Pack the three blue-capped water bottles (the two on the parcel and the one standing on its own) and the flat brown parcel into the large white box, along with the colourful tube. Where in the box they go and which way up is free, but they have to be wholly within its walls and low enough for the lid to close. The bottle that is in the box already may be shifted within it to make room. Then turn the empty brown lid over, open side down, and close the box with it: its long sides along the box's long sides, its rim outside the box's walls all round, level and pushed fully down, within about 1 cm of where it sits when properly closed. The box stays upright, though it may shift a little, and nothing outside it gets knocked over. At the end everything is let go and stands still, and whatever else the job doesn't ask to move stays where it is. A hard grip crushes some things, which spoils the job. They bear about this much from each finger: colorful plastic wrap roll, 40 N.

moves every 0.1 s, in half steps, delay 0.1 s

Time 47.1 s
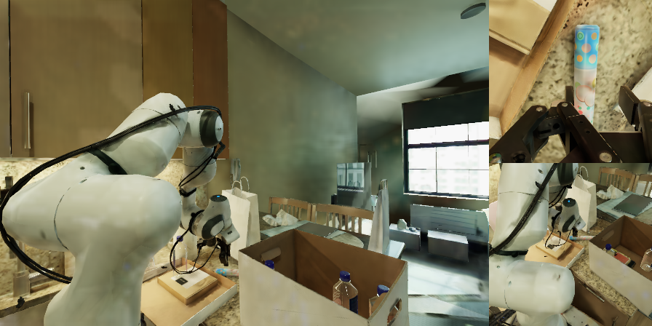C500 R476618484505592540512460591046e457476391

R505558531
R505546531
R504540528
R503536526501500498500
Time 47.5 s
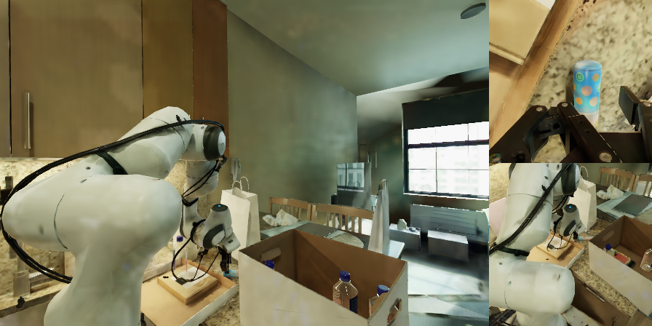C500 R477626488505591540512460591046e458484395

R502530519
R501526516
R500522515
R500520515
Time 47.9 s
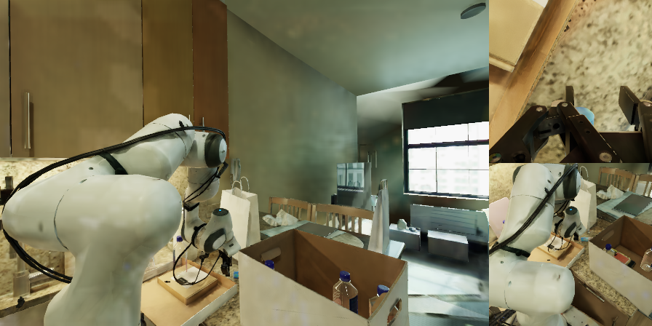C500 R477630490505591540513459590046e458488397

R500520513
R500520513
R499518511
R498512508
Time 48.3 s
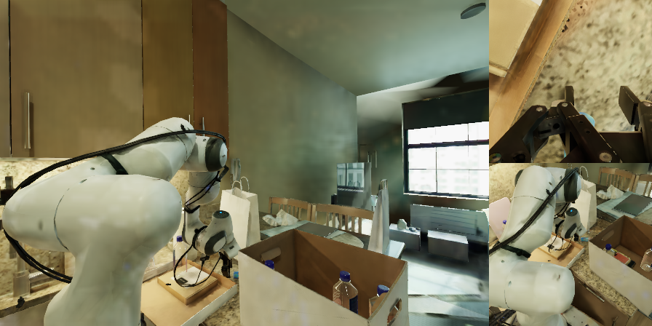C500 R477633491505591541513459590046e458491398

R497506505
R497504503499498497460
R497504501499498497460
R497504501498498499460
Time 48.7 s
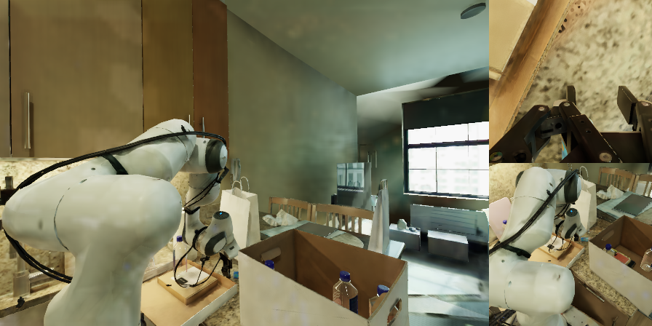C500 R477633492505591541513459590033e458492398

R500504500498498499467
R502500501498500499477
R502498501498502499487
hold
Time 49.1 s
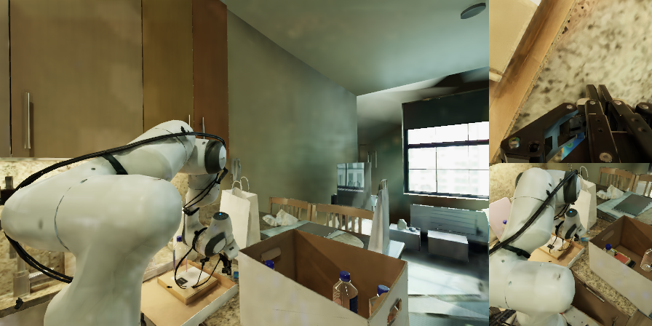C500 R478634492506591541511459590000e457493399

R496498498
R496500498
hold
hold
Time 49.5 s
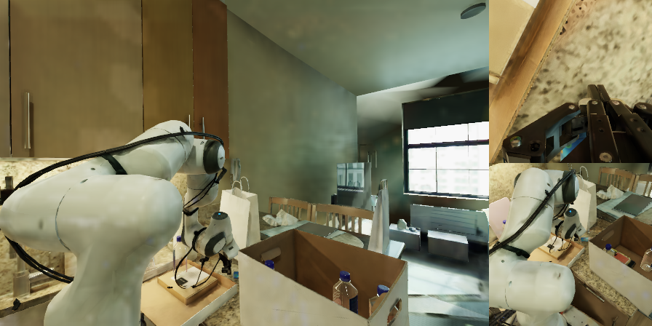C500 R477634492506591540512459590000e456493399

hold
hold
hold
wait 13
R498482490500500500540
